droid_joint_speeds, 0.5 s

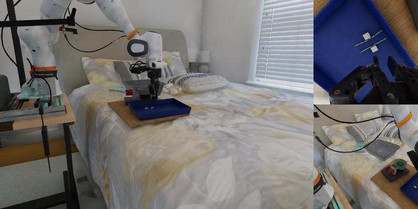R joints -26 36 0 -112 1 149 11, 554 -276 91, 2 1 -100, 63 77 2, 25. Camera 164 -1309 344, 35 90 -25, 93 -36 0

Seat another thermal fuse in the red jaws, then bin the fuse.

[0.23, 0.01, -0.24, -0.04, 0.27, 0.02, 0.97, 0.72]
